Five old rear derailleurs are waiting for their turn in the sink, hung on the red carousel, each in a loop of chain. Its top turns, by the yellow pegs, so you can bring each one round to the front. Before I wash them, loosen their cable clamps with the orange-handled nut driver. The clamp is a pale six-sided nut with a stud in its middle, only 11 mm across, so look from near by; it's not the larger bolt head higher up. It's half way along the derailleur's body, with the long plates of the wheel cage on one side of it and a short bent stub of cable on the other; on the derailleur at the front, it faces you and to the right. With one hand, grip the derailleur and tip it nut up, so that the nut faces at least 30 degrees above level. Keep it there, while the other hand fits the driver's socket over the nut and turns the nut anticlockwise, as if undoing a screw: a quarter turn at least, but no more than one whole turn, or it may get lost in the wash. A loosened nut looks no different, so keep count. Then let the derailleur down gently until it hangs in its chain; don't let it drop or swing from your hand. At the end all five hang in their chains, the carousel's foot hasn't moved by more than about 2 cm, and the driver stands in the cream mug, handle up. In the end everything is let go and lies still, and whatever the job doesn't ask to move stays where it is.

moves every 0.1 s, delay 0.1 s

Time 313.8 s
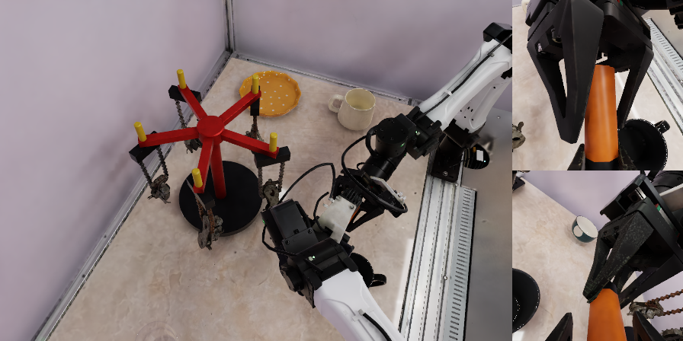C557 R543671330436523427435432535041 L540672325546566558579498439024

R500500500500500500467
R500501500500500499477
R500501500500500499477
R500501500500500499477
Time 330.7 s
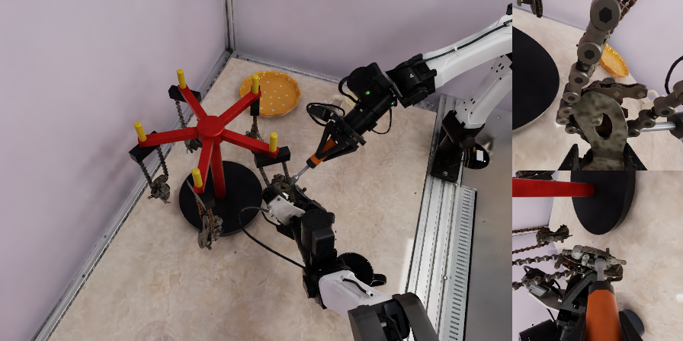C557 R538679375436566460560575528024 L519693358479530593568436536035

R500503501494507495490 L502499501
R500503501497505497490 L502499501
R500503501498504497490 L502499501
R500503501499504498490 L502499501
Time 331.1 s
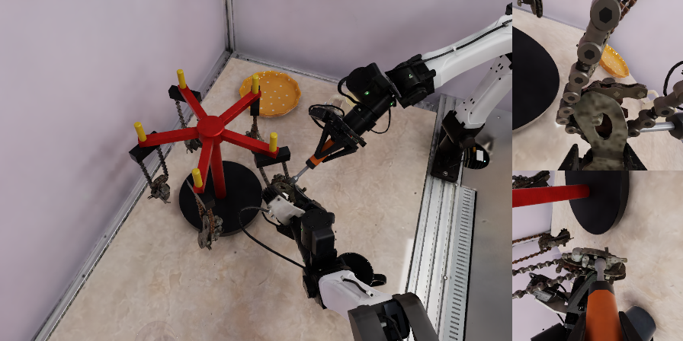C557 R537679375437566460564574520024 L519693358479530593568436536035

R501503501499503498490 L502499501
R501503501
R501503501 L501499501
R501503501
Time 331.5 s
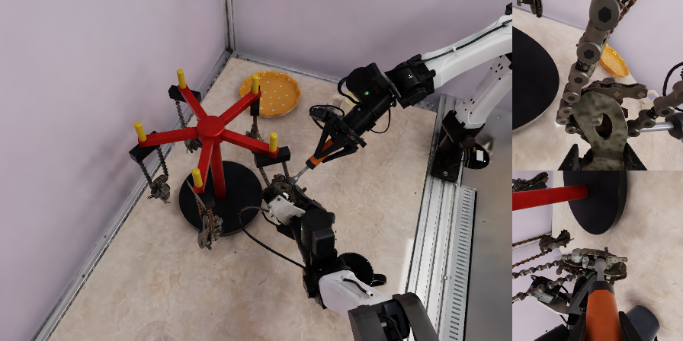C557 R537679375437566459565574517024 L519693358479530593568436536035

R501503501
R501503501
R501503501
R501503501516487509490
R501503501531474518490
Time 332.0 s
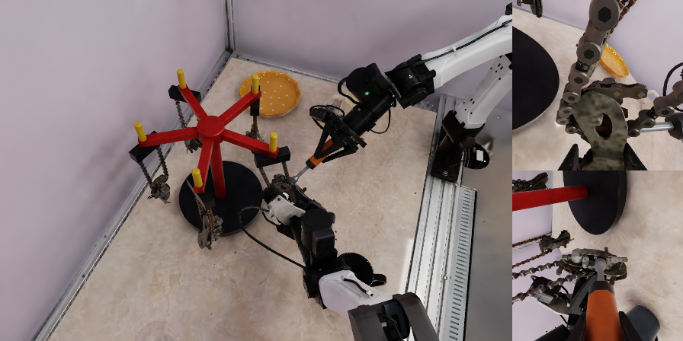C557 R537679375437566460565574517024 L519693358479530593568436536035

R501502501544462526490
R501502501551455530490
R501502501555451533490
R500501501556449534490
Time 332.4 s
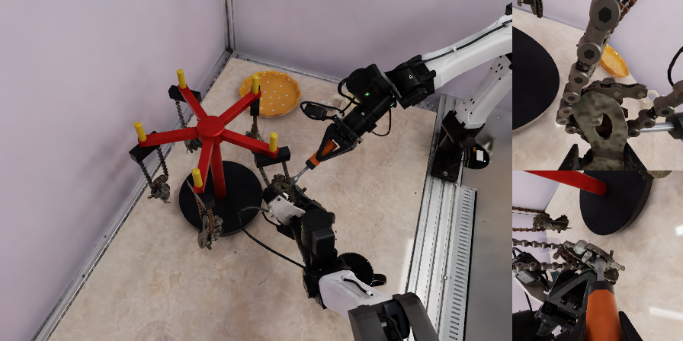C557 R537679374435566462544573553024 L519693358479530593568436536035

R500500500557448535490
R500500500557448535490
R500500499557447535490
R500499499557447535490
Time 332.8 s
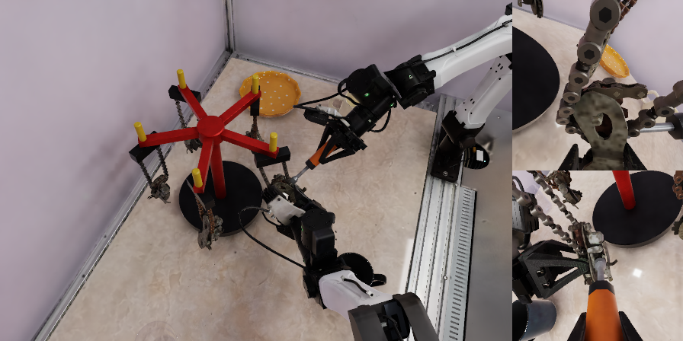C557 R537679375432565465485534593024 L519693358479530593568436536035

R500498498557446535490
R500498497556446535490
R501498497556446535490
R501499497556446535490
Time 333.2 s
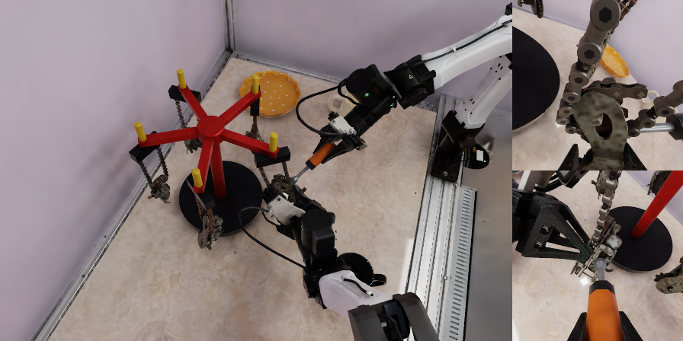C557 R537679375429561466441475577024 L519693358479530593568436536035

R501499497556446534490
R502499496556445534490
R502499496541459525490
R503500495526472516490
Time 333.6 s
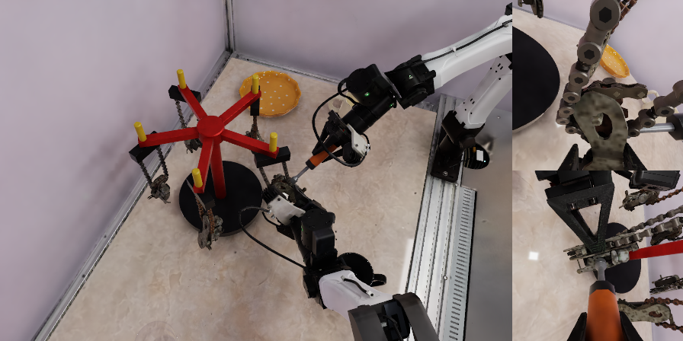C557 R537679375428558463433429520024 L519693358479530593568436536035

R503500495513484508490
R504501495506490504490
R504501495503493501490
R504501495501494500490
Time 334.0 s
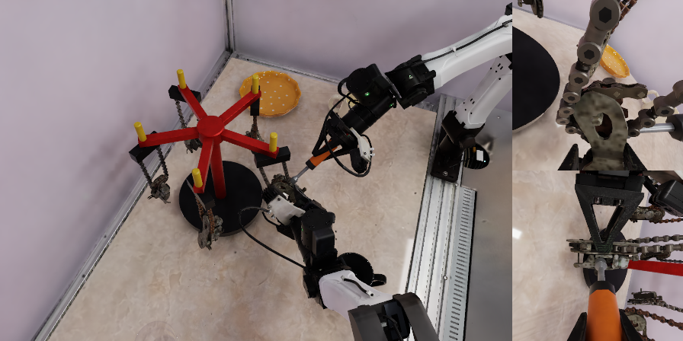C557 R537679375428558462438421498024 L519693358479530593568436536035

R504501495499495500490
R504501495498497499490
R504501495498497499490
R504501496497498498490
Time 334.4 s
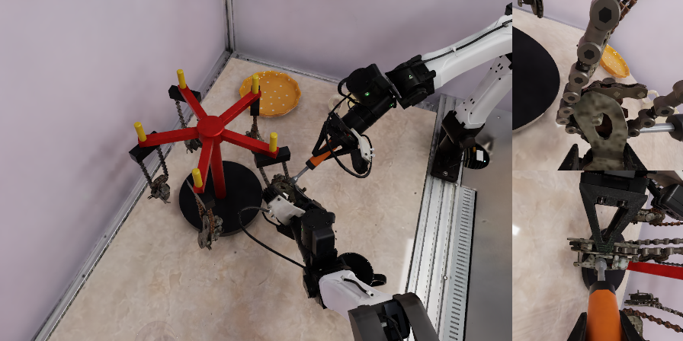C557 R537679375428558462440420494024 L519693358479530593568436536035

R504501496497498498490
R504501496497498498490
R503501495498498499490
R503501495
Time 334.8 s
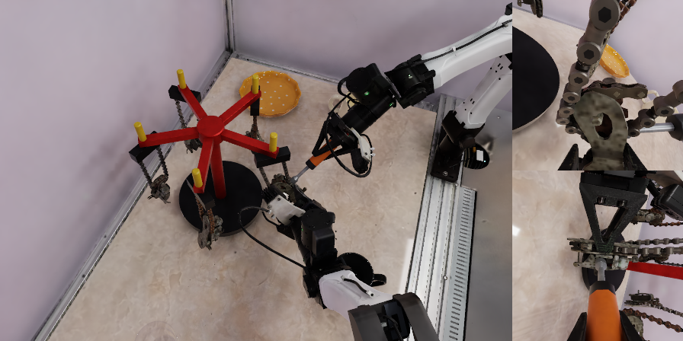C557 R537679375428558461439421494024 L519693358479530593568436536035

R503501496
R508497499
R513492501
R522484507
R529477512
R534470516 L491502496497497506490
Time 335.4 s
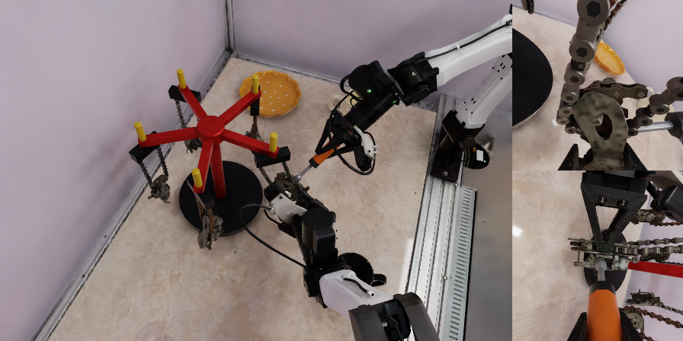C557 R540678376429558460438421495024 L522693359483529594569435532035

R535467519 L483505493495495511490
R527476525503503500490 L482506492494495514490
R521484529505505499490 L479507491492495517490
R516488527506506498490 L478506490491495519490
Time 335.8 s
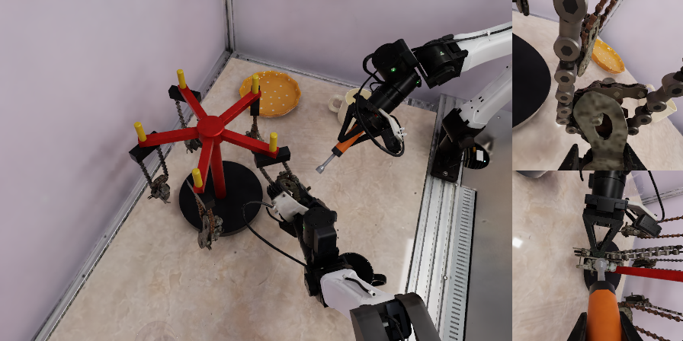C557 R551668377432555452440420495024 L522693359482530594573440533035

R512487525506506500490 L478506490491495518490
R505486521506506502490 L476506490490495521490
R499486518506506504490 L475506489489495523490
R494487517506507504490 L477505490491494519490
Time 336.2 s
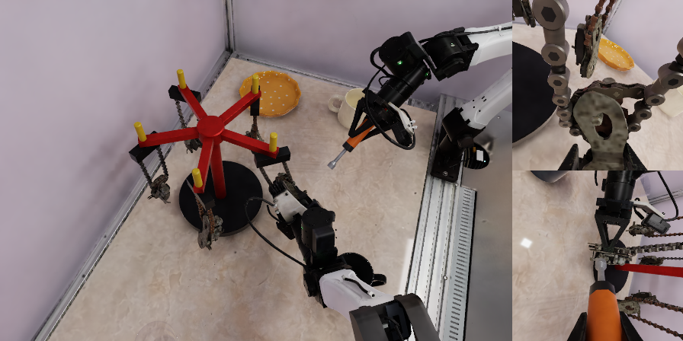C557 R556667380434558452436423494024 L519694358478533592581453536035

R492488517506507504490 L477505490491494519490
R491488517505507504490 L477504490491494519490
R490487517505507505490 L477504489491494519490
R491489515505507505490 L476504489491494519490
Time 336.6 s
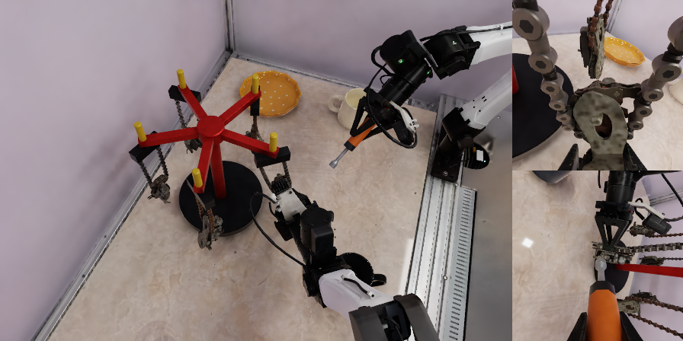C557 R557666381434558452436423494024 L517695357474535590587468538035

R493495512505506503490 L475505488491494520490
R496498510504505502490 L475505488491494520490
R497499507503504501490 L477504489492494515490
R498500504502502501490 L480504490494494511490
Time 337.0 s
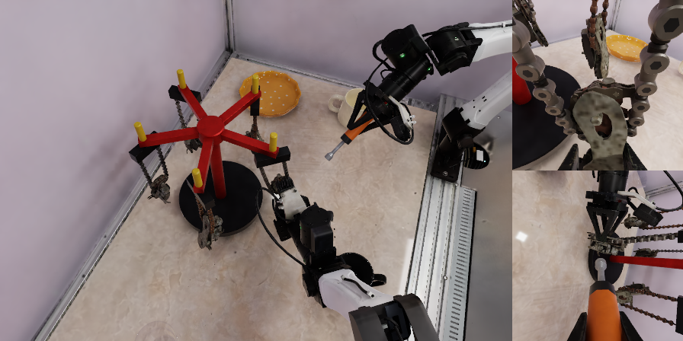C557 R555664383431558456438422494024 L516695357470535588591483538035

R499500502 L482504490496494507490
L483504491496494506490
L483504491497494505490
L483504491497494504490
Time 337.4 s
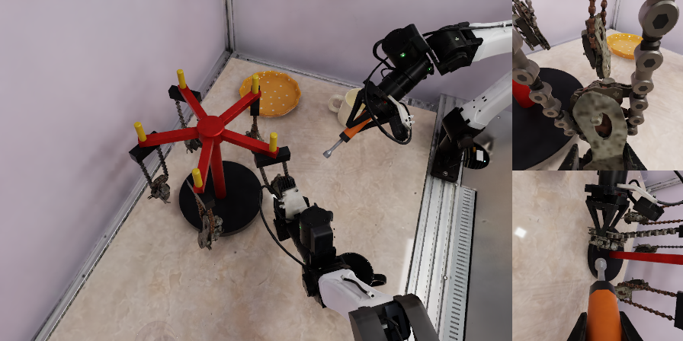C557 R555664384430558459439421494024 L515695357468535588592488538035

L486503492497494503490
L489503493498495502490
L494502495499497501490
L498502497
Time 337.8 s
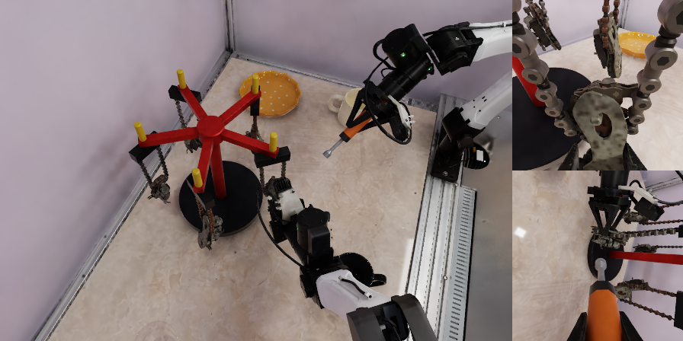C557 R555664384430558459439421494024 L512696355463536586590492542035

L500502498
L500502498
L500502498
L500502498
hold
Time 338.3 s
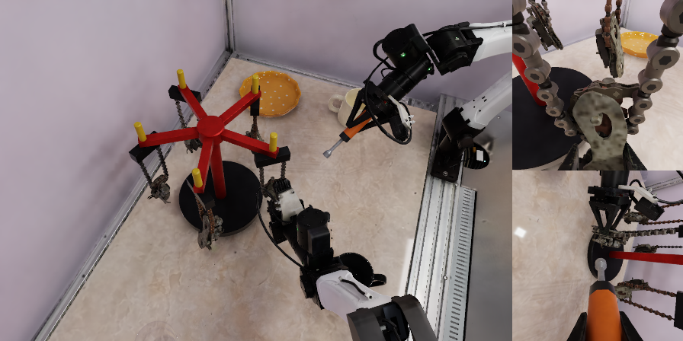C557 R555664384430558459439421494024 L512696355463536585590493543035

hold
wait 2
R500500499486512492490 L501501500500500500521
R500500500472525483490 L501501501500500500521
R500500500462534477490 L506497488500500500520
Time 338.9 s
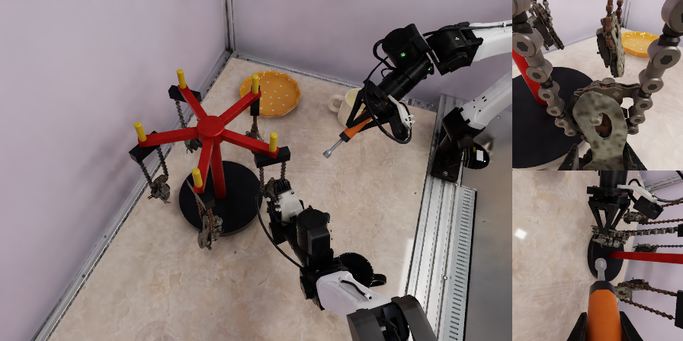C557 R555664384430558459437422499024 L512695355462535586590492543044

R500501500457539474490 L512495474
R500501500463533477490 L514495470
R500501500462534477490 L512488468
R500501500461535476490 L511487468497500499500
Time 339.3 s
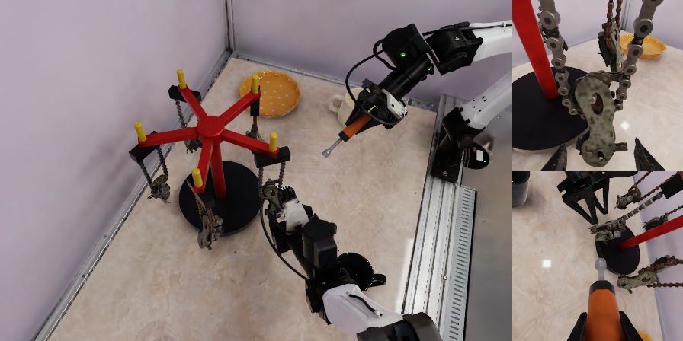C557 R555664384429559461430444544024 L514691347462534586590492543054

R500501500466531479490 L510496471495501499500
R500501500466531479490 L507494470492502499500
R500501500465531479490 L503494470490503499500
R500501500466531479490 L503498469487504499500
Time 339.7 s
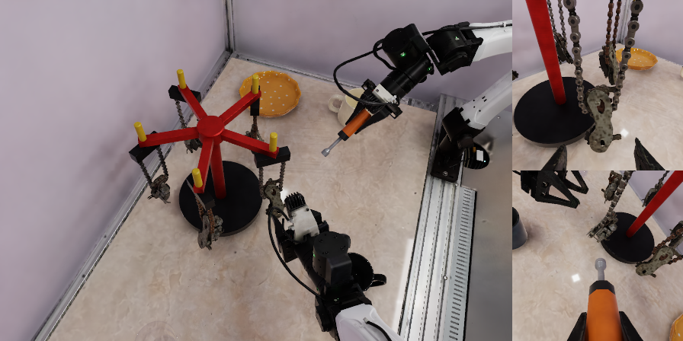C557 R554663384429560463439475576024 L516681339462529588590492542054

R500501500465532478490 L498495469486505499500
R500501500465532478490 L496496472485506498500
R500501500465532478490 L495499473483507498500
R500501500465532478490 L491494479484507497500
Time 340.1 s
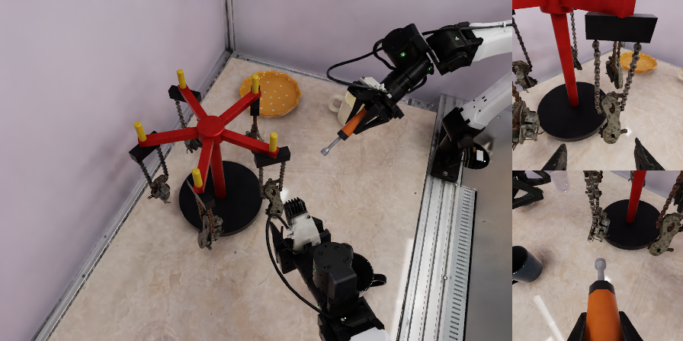C557 R554663384430562464462511592024 L513670329461530587591495542054

R500501500464533478490 L489487484486507497500
R500501500464533478490 L487484487488507497500
R500501500465532478490 L485486489488507496500
R500501500465532478490 L485488491489507496500
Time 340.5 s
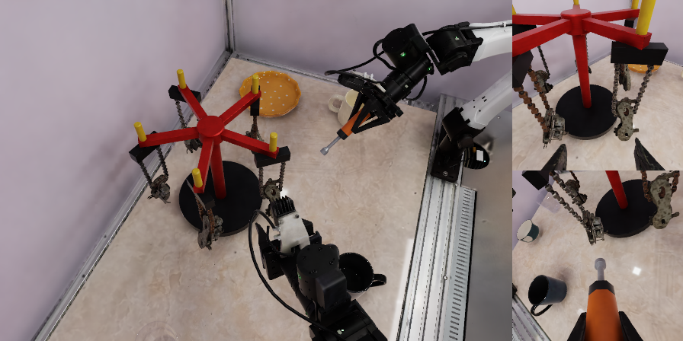C557 R554663384432564464495544589024 L507659324462533586591498541054

R500501500465532478490 L483486493490507495500
R500501500474524483490 L491497496491507495500
R503508506483516489490 L490497497491507494500
R505515513491510494490 L489499498490507494500
